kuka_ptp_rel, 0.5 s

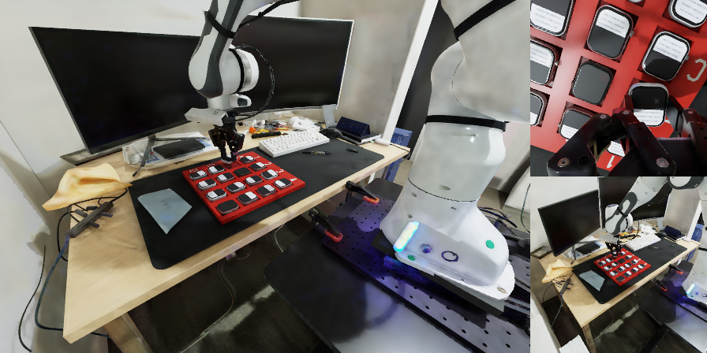R joints 30 26 -19 -121 13 143 77, 557 107 51, -3 -1 -100, 97 25 -3, 41. Camera -3 475 368, 61 -60 -52, -70 -72 1

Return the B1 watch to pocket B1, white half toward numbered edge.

PTP_REL {A1 0.63, A2 1.48, A3 -0.85, A4 0.11, A5 1.98, A6 0.89, A7 9.97}
GRIP(28.3)
